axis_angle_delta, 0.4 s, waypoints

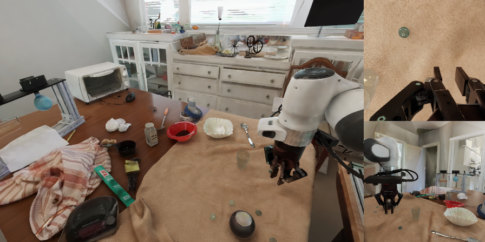R 335 45 69, -1 -4 -100, -78 63 -2, 26. Camera 387 525 529, 45 -72 -52, -86 -52 -3

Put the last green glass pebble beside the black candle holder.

position: 1.4 -7.0 -1.1; rotation: 0.94 -0.29 0.21 2.1; gripper: 3.2
